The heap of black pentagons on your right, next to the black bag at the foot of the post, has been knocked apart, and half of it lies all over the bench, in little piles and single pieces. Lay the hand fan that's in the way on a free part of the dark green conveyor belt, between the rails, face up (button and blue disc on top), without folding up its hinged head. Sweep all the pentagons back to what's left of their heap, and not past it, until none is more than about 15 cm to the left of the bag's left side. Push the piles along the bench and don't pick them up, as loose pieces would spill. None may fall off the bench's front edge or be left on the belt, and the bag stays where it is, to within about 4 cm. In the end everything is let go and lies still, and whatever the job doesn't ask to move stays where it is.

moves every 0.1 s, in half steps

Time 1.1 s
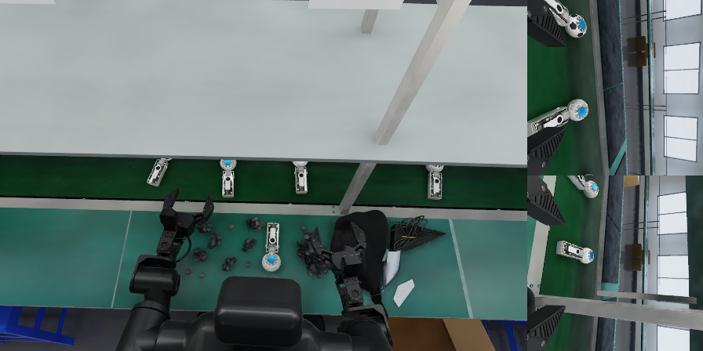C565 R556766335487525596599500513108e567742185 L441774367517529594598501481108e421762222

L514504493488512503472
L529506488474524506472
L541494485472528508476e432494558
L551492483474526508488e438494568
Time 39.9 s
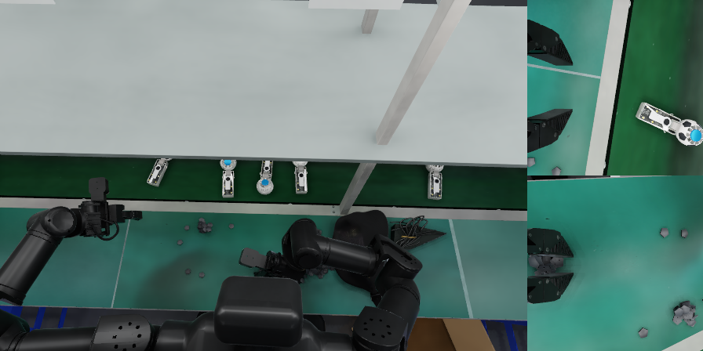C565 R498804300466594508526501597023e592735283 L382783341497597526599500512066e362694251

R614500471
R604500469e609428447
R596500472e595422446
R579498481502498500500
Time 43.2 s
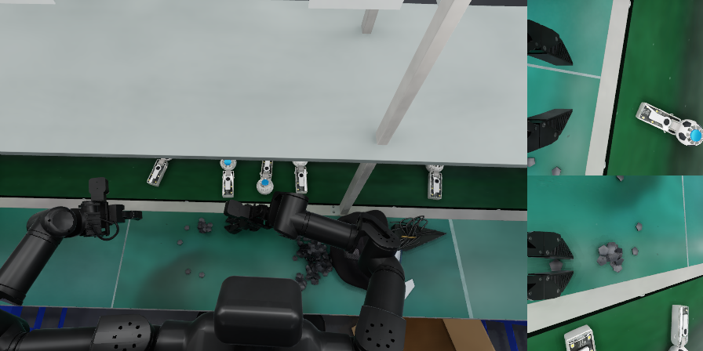C565 R467803342442581508514500599018e577729297 L382783341497597526599500512066e362694251

R528496496500498498493
R558496496500498496493
R580498499500498494493
R608498497499498492490
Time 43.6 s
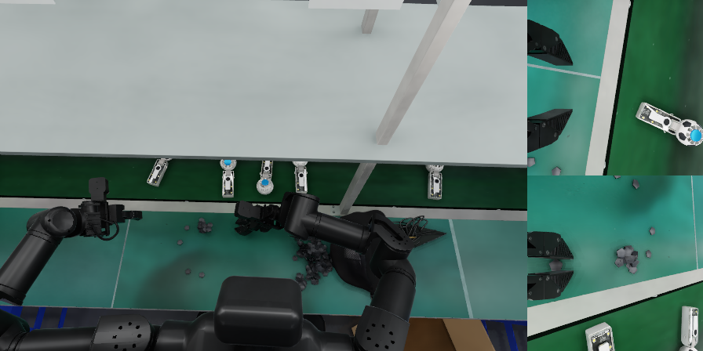C565 R479803340444583506512501599018e586727294 L382783341497597526599500512066e362694251

R628498496499498492490
R638498497501498492490
R638498495502496494490e590472440
R634498491e584474435
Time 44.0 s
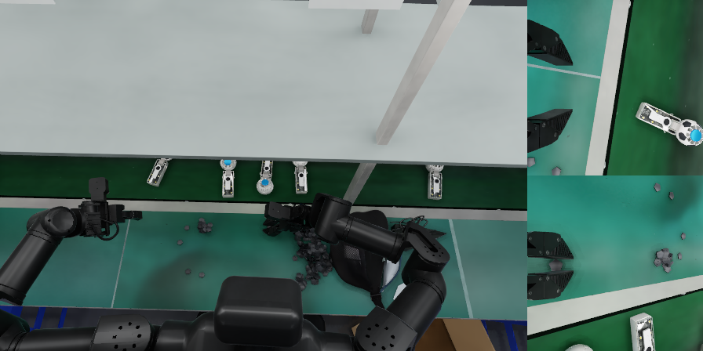C565 R506803338447585504509501600018e603720286 L382783341497597526599500512066e362694251

R630502490500500496490
R606502491
R582500493500498496490
R546498495500498498514
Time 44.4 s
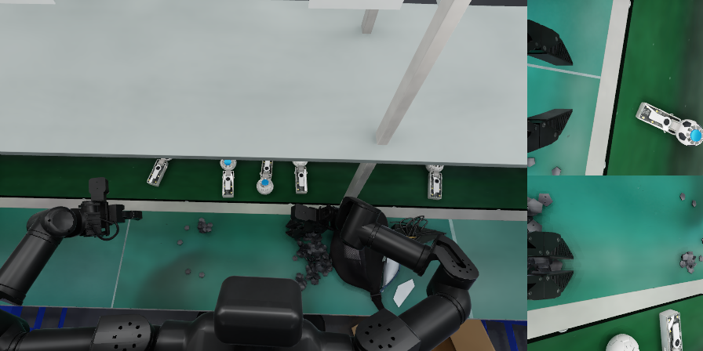C565 R524803337449586503508501600018e613715276 L382783341497597526599500512066e362694251

R524498500500500498514
R496476502502504502519
R482454505502508504512
R446440509502510506507
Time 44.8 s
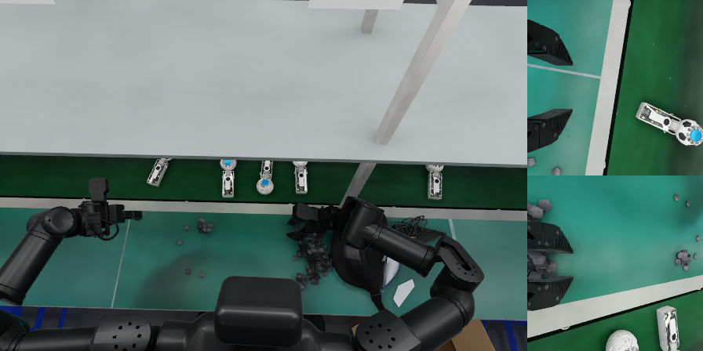C565 R523798336448586505512501599036e613714276 L382783341497597526599500512066e362694251

R419442515504510506500
R383462513505508508489e447544543
R371482514503508508488e425562549
R360494505501508510491
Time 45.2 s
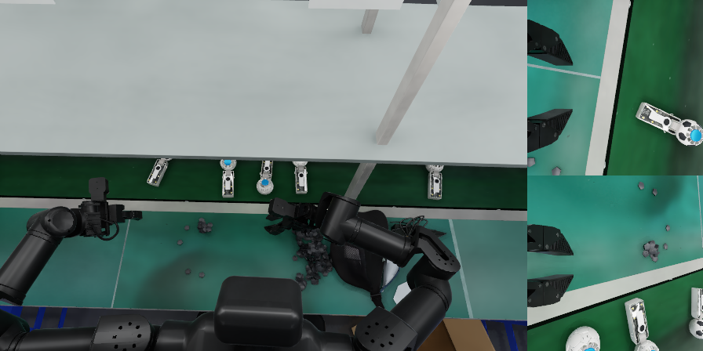C565 R501793340445583511520499598028e602722285 L382783341497597526599500512066e362694251

R364496509501508508500
R366496509501508508500
R366498511501508508500
R366498509501510508500
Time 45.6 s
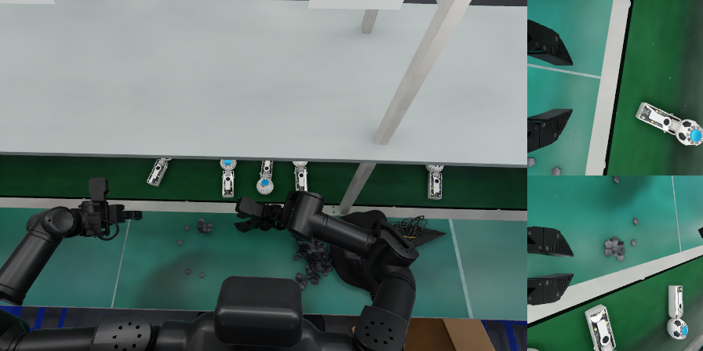C565 R474792343442580516526499597026e582732292 L382783341497597526599500512066e362694251

R366498509500510506500e379546514
R366498507498508506500e376538508
R366498509499510508500
R378504510501510508500
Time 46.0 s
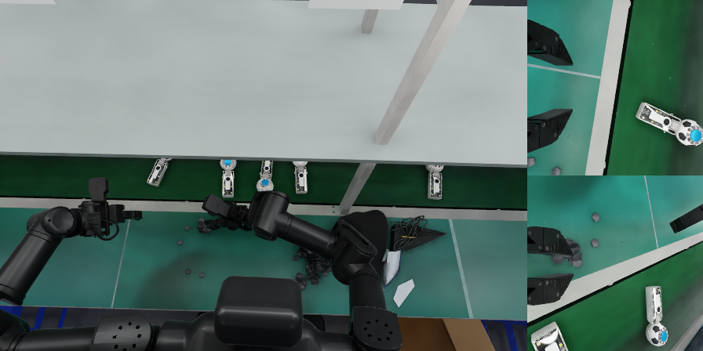C565 R448792345440577521533500594026e559738294 L382783341497597526599500512066e362694251

R386510507501510508500
R416520505500510506500
R440528500500510506500
R474522502500506502500e489484513
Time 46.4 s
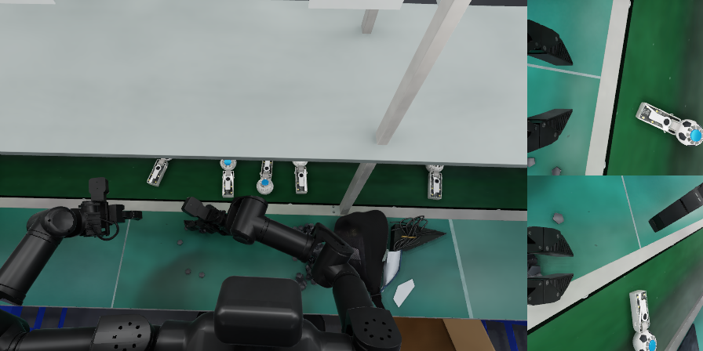C565 R432796345438574525539502592026e546739293 L382783341497597526599500512066e362694251

R498510506
R503496508
R502498502
R502498502
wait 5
R500518500
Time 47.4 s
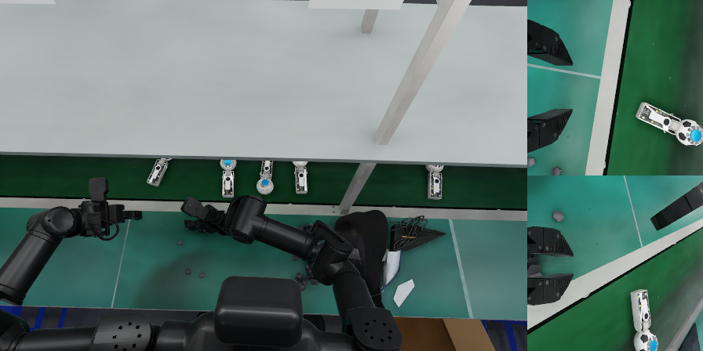C565 R432796346438574526539501592026e546738294 L382783341497597526599500512066e362694251

R500538500
R506540498
R507530492498500496500
R517514489495500492500
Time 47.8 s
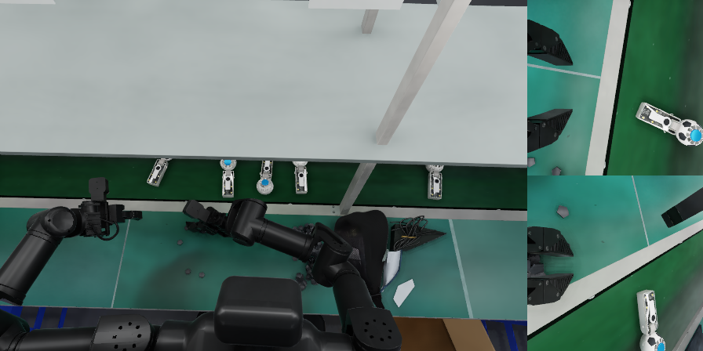C565 R433802346439575526539500592026e546738294 L382783341497597526599500512066e362694251

R529510486495500488500e509486513
R545500481493500484500e517480519
R565500480493500478500
R580500471490500477500
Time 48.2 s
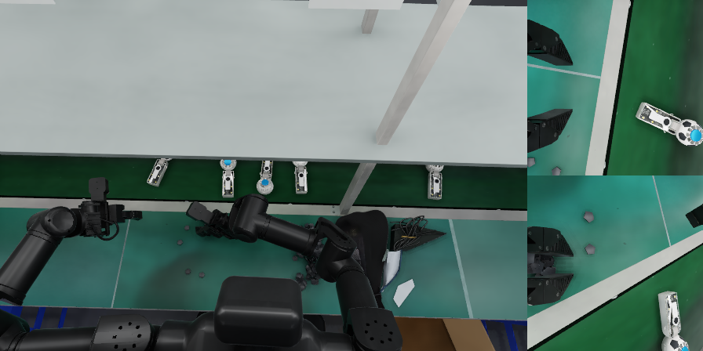C565 R444803341450584521539501592026e549736296 L382783341497597526599500512066e362694251

R590502464488500475500
R596502464490500477500
R596500462491500479500
R596502460493500486500e560498500
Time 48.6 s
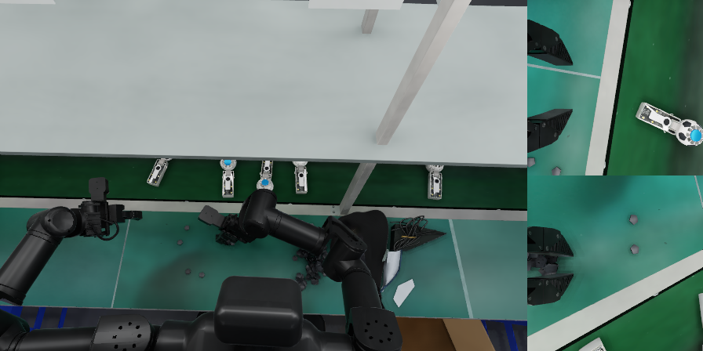C565 R463803333464592515539501592026e556736296 L382783341497597526599500512066e362694251

R594502458495500492500e578498495
R604504465499500492500
R600504460498500494500
R599506456
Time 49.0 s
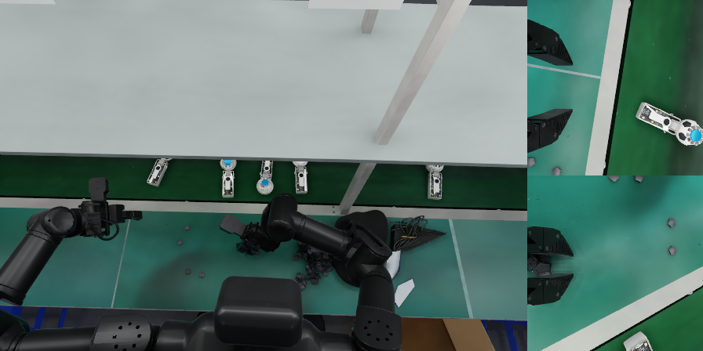C565 R483803325468594514539500592026e573736293 L382783341497597526599500512066e362694251

R599504456e607480473
R601502455e611466473
R604502459
R600502458
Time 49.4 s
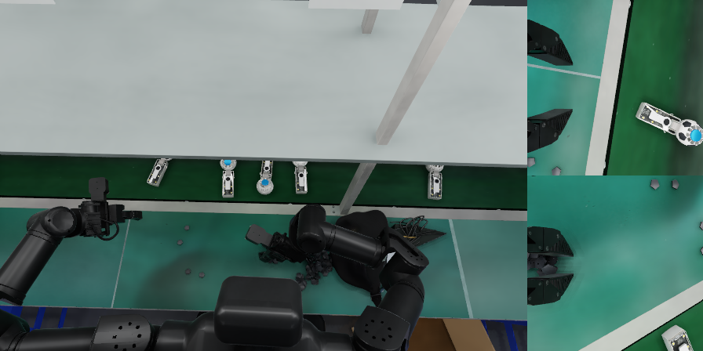C565 R500803318468594513539500592026e591732287 L382783341497597526599500512066e362694251

R599504454
R592502460e589452446
R584502463e579448447
R568502470
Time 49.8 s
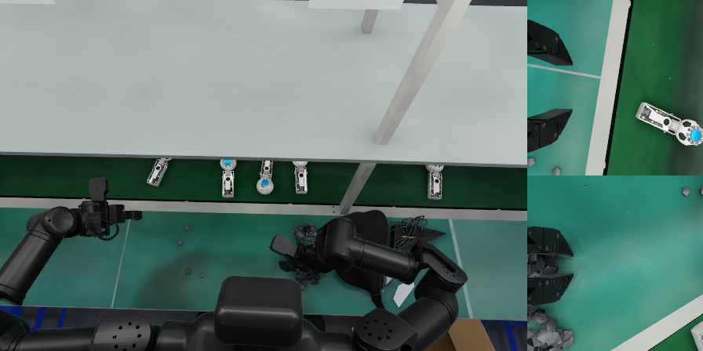C565 R520803309468594513539500592026e610723275 L382783341497597526599500512066e362694251

R556502474500500500500
R531502482
R521504487500500502500
R494478492501494508513
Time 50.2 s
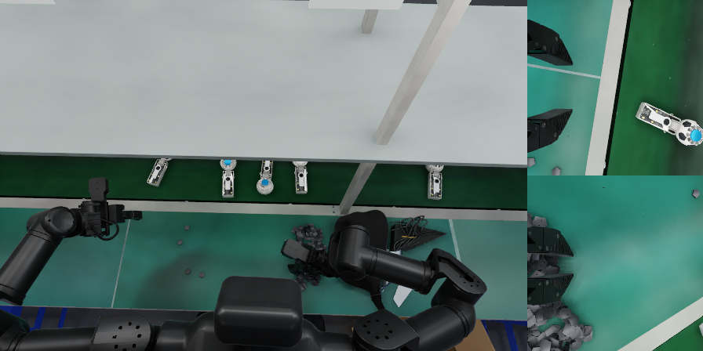C565 R526803306466593513539501592027e616718269 L382783341497597526599500512066e362694251

R480458493501490512513
R438450502505488514510
R410456500505490514500
R377472488505486516500
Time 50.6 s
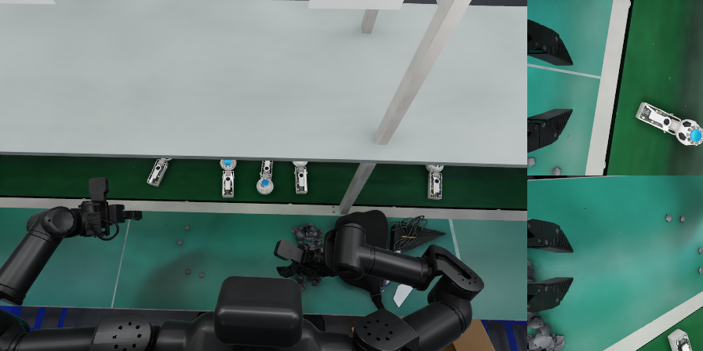C565 R513795305457589513532502595038e613720273 L382783341497597526599500512066e362694251

R369488486505486516500
R362498481501486514500e413576544
R364502479501488514500e404574538
R360500479501488516500
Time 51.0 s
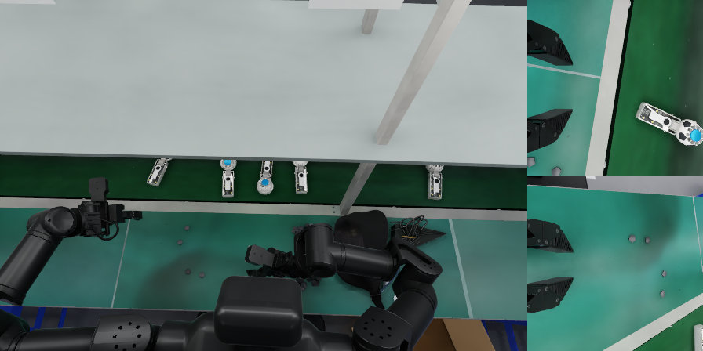C565 R486793303447584511523502597038e596732282 L382783341497597526599500512066e362694251

R362500479501488514500
R362500479501488514500
R362500479503488516500
R374508478501486514500
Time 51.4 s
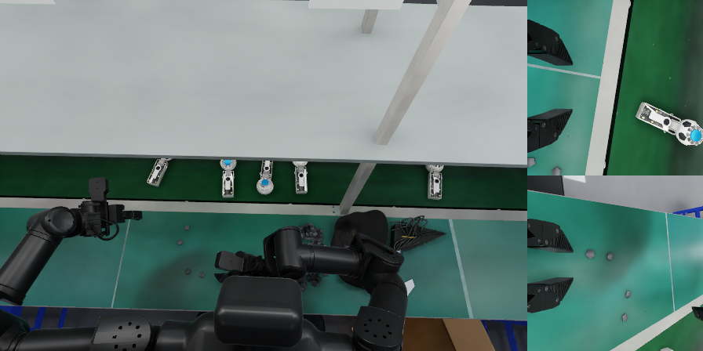C565 R459793300438578508514501599038e579740287 L382783341497597526599500512066e362694251

R386514477501486514500
R417526487503488514500e456518499
R443534488503488512500e480514493
R475528490500492506500
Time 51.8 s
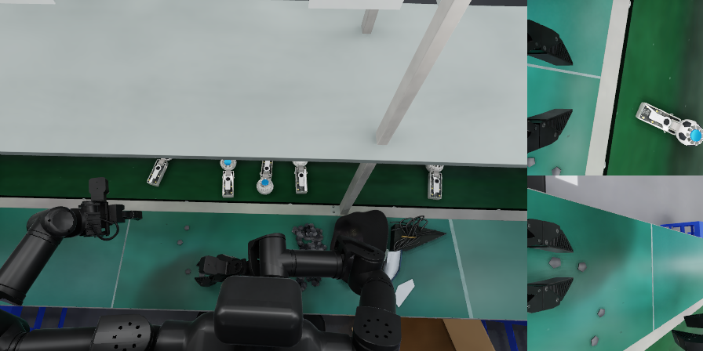C565 R444798298431572504506500600038e571742288 L382783341497597526599500512066e362694251

R491512491
hold
hold
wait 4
R502512500500500500495
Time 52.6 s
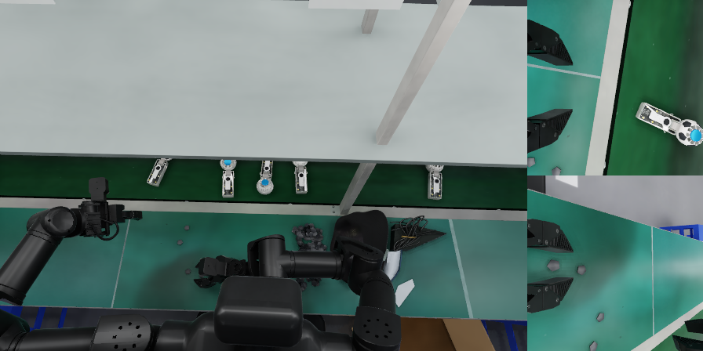C565 R443799297430571503505500600038e570743288 L382783341497597526599500512066e362694251

R502524502500500500495
R504528500
R504526498
R504514498498500498476
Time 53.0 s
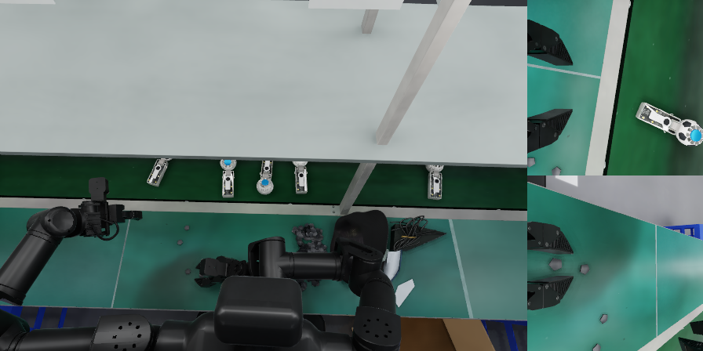C565 R443803297430571503505500600032e571743287 L382783341497597526599500512066e362694251

R504508498498502498476
R514498497500500496482
R526494494500500494493
R552496499499500490493
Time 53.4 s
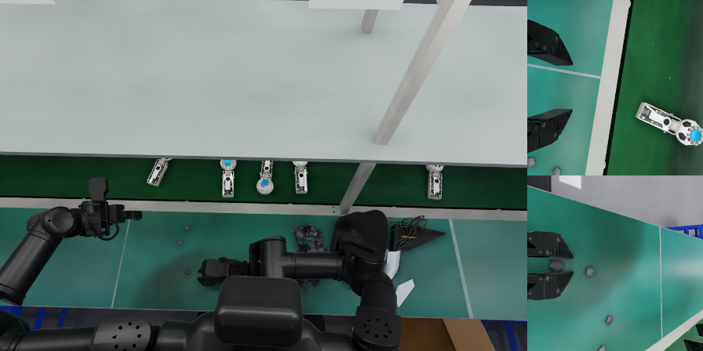C565 R447803296433574502505501600018e573742287 L382783341497597526599500512066e362694251

R570498502499500486493
R598500504501500482490
R616498503501498482490
R627498504501498484490
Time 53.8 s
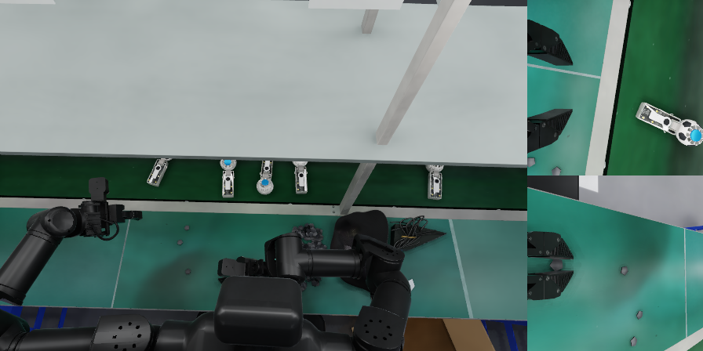C565 R467803296442581501504501600018e585737286 L382783341497597526599500512066e362694251

R627498504501498488490e596462468
R628500502501498492490e603456455
R628500500500500494490
R630502498500500494490
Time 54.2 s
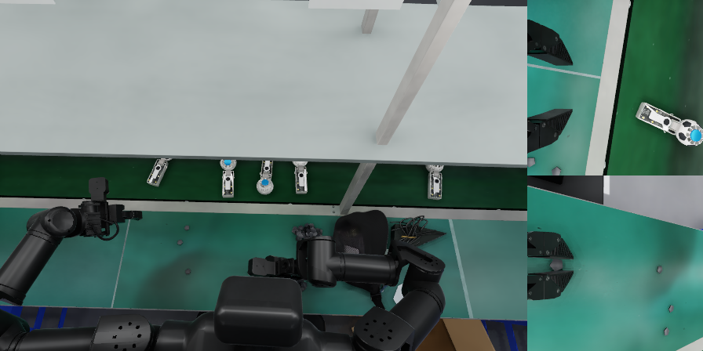C565 R492803296446584500502501600018e604727278 L382783341497597526599500512066e362694251

R630500504
R628502500500500494490
R624502500499500492490
R598500500
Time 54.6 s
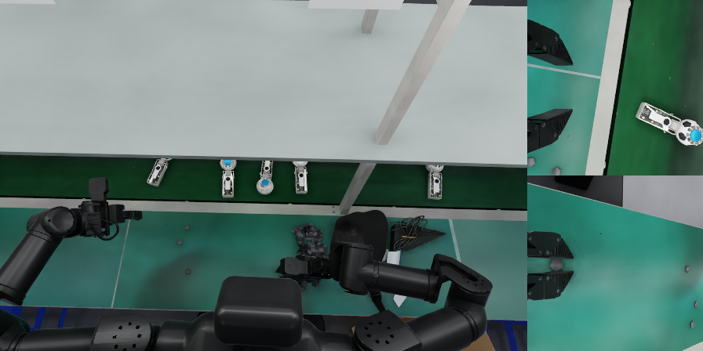C565 R516803296449586500501501600018e620713265 L382783341497597526599500512066e362694251

R578500501e534460440
R544500499500500498514
R522502497500500498514
R492480499500500504520
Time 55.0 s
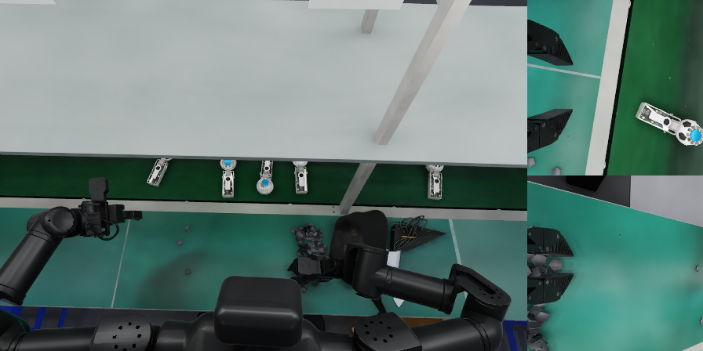C565 R524802296449586500501501600028e624709259 L382783341497597526599500512066e362694251

R478458499501502508513
R442450504501502512508
R416454507501502512500
R384470505503500512500
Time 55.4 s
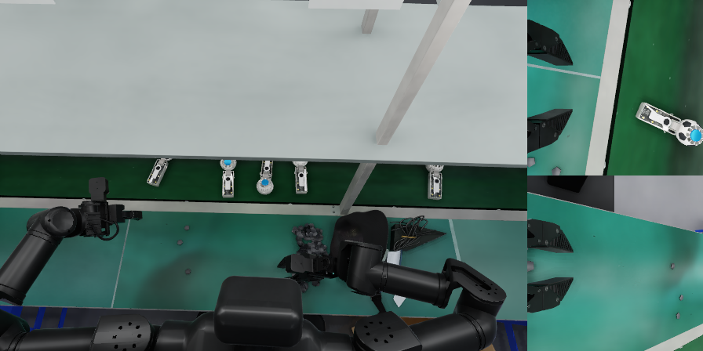C565 R511795297443582501503501600038e621712263 L382783341497597526599500512066e362694251

R372486506503498512500
R366494501501498512500
R370498502499500512500e411594552
R368498500499500512500e404592538
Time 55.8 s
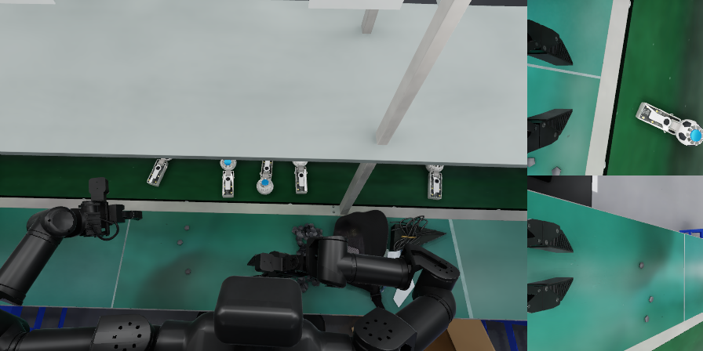C565 R485793298437578502503500600038e605727277 L382783341497597526599500512066e362694251

R368498500499502512500
R368498498499500512500
R368498500499500512500
R370500502499502512500
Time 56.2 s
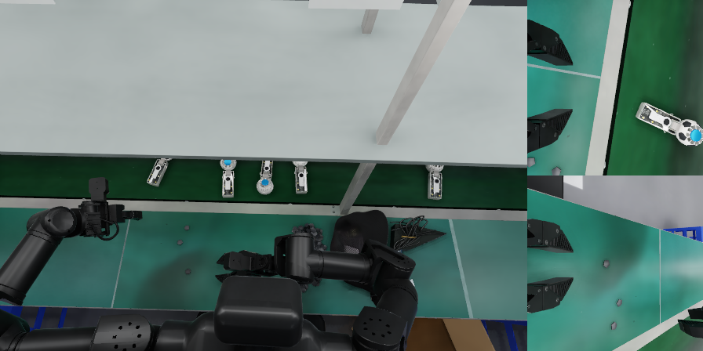C565 R459793299431572503504500600038e585740283 L382783341497597526599500512066e362694251

R370500500499502512500e392550505
R380508498499500512500e402542496
R389514495499500510500
R424528497499502510500
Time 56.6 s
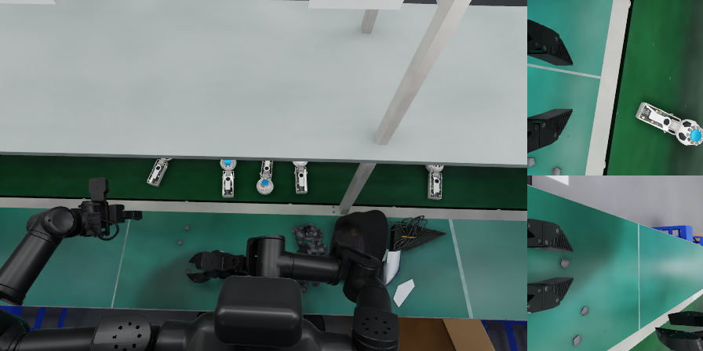C565 R436794300425566504505500600038e567747283 L382783341497597526599500512066e362694251

R446534495499502512500
R480530495
R494512492
R498498496
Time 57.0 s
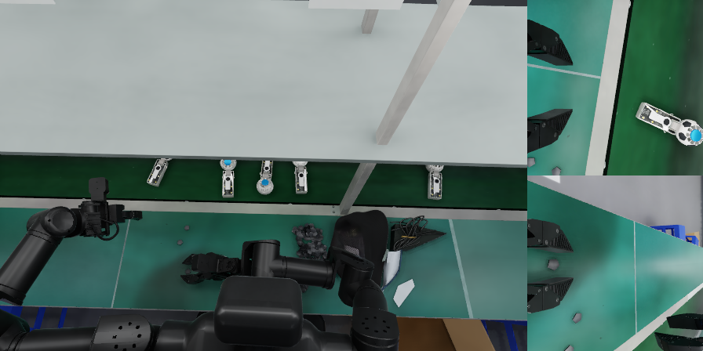C565 R432798300423563504505501600038e564749281 L382783341497597526599500512066e362694251

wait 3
R500512498500500500495
R500524498500500500495
R502530498
R502524498
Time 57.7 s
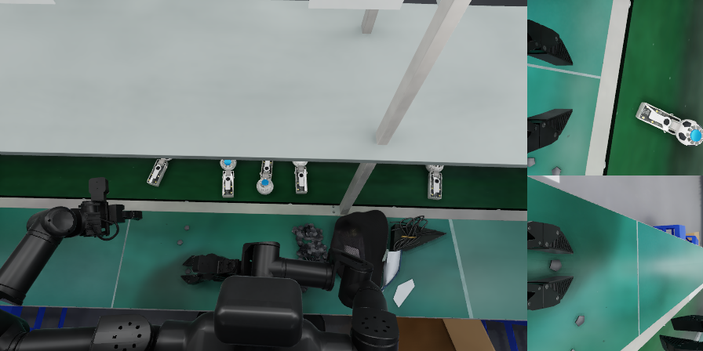C565 R431802300422563504505501600034e564750281 L382783341497597526599500512066e362694251

R502514500500500498476
R502508500500500498476
R514498503500498496482
R526496504499498492493
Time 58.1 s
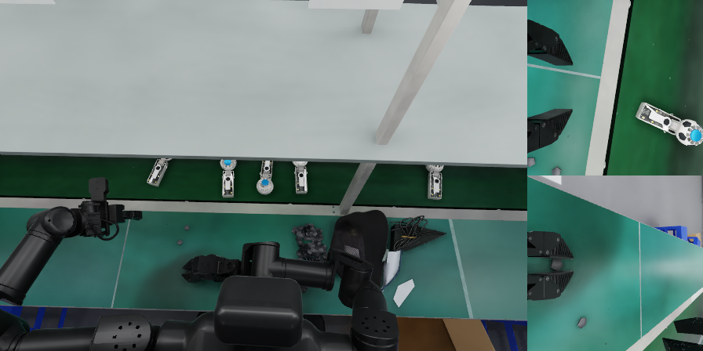C565 R433802299423564503504501600018e565749281 L382783341497597526599500512066e362694251

R553496515501498486493
R572498521501496482493
R600500530501494478490
R618500533502492474490
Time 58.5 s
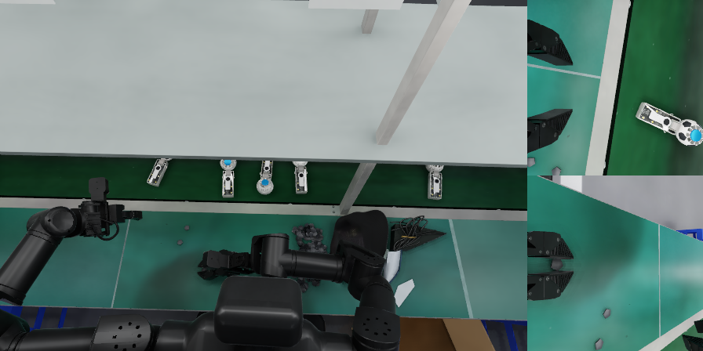C565 R448803302433574499500502600018e573744285 L382783341497597526599500512066e362694251

R629498536502492476490
R631500536503492478490
R632502534503492484490
R630500530503492488490
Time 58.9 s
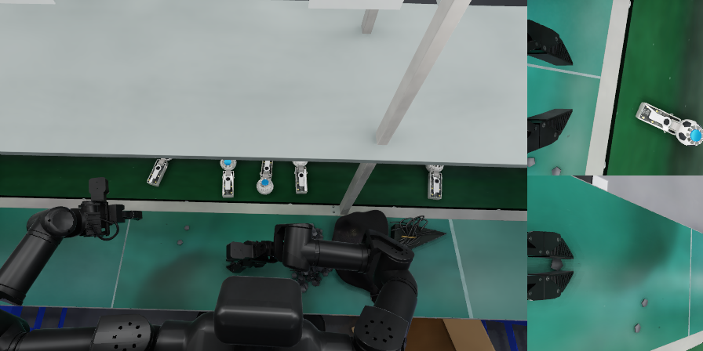C565 R473803307443582495494502600018e588733287 L382783341497597526599500512066e362694251

R634502532503494490490e596448472
R632500530503494492490e594448460
R632502528502494494490
R634500528502492494490
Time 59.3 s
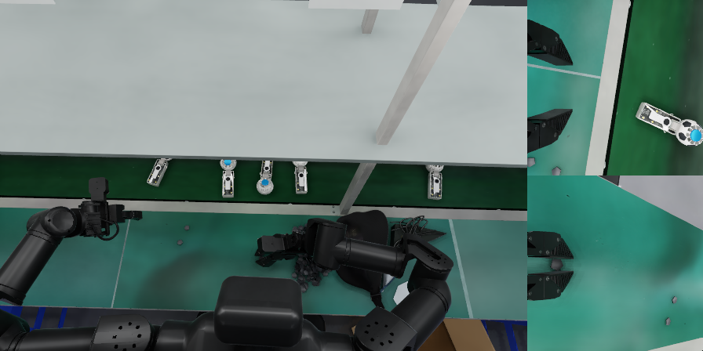C565 R499802311447584492487501599018e606722280 L382783341497597526599500512066e362694251

R632502528502494494490
R630504530502496494490
R606504523502496494490
R583502521502498496490
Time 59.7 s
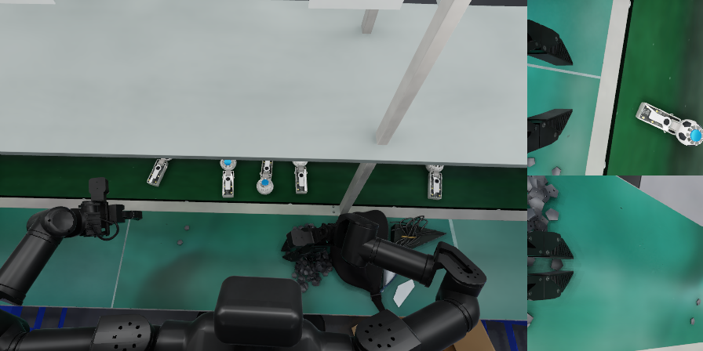C565 R520803315450586490482501598018e617714271 L382783341497597526599500512066e362694251

R547500513502498498514e515492477
R529502510502502498513e507500486
R494478502500506504519
R478456503499508510513
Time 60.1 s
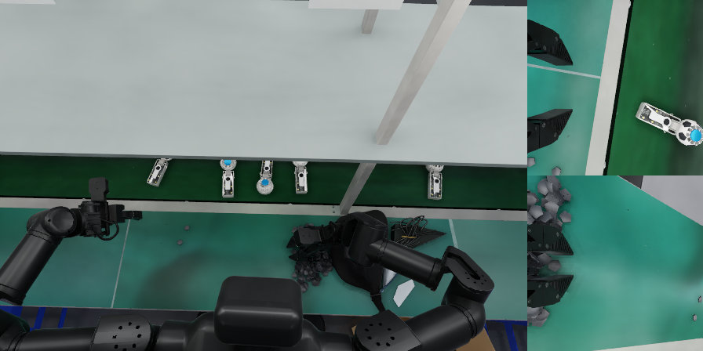C565 R523800316448585491484501599033e618713269 L382783341497597526599500512066e362694251

R439450516501510514508
R412458528503512512500
R378472528501508514500
R364486533501506514500
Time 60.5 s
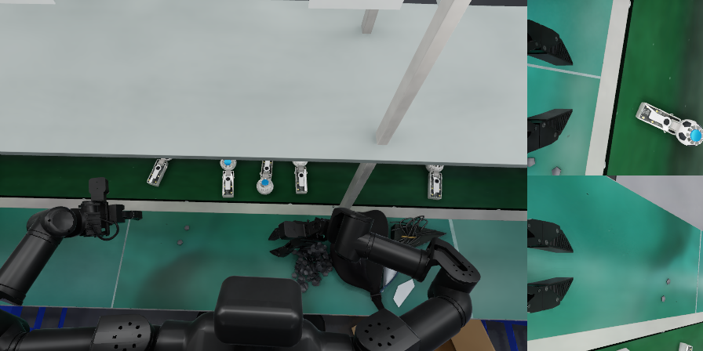C565 R504794321440580495491499600038e612718276 L382783341497597526599500512066e362694251

R364496535501508514500e417572553
R364498531499510514500e411576544
R364500529499512514500
R364498531499510514500
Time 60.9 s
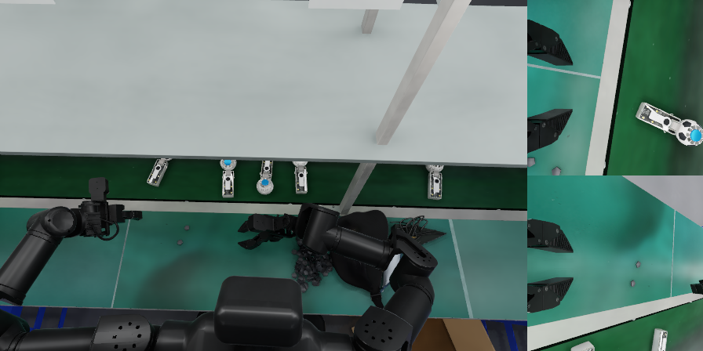C565 R476793328432574500498498600038e594731286 L382783341497597526599500512066e362694251

R364500531499508512500
R366500533499510512500
R364500531499510514500e385544513
R366500531499510514500e382538506
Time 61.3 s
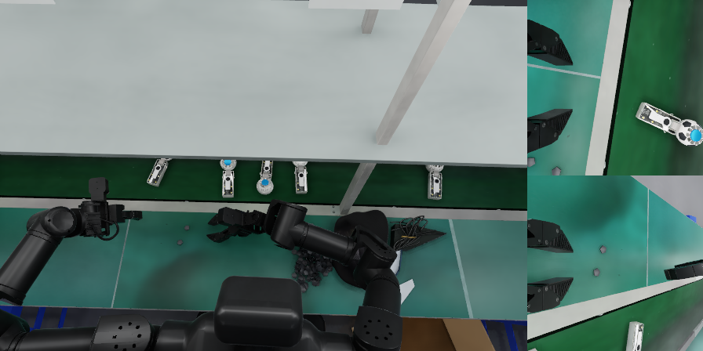C565 R449793335426567505505498600038e572739290 L382783341497597526599500512066e362694251

R376508528497510514500
R386512527497510512500
R419528521499512512500
R443534512499510512500
